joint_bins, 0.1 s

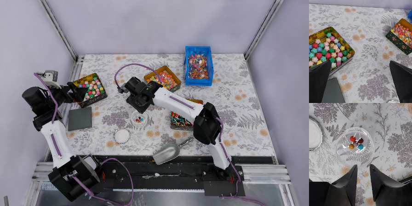R joints 54 123 113 -54 0 -2, 286 96 123, 26 36 -90, 83 -55 2, 21. L joints 36 60 50 -10 52 1, 318 377 268, 93 -29 -21, -23 -94 26, 98. Camera -157 3 960, 50 2 -87, 1 -100 -2

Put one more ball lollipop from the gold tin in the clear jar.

118 119 115 122 127 112 54 128 128 128 128 128 128 253
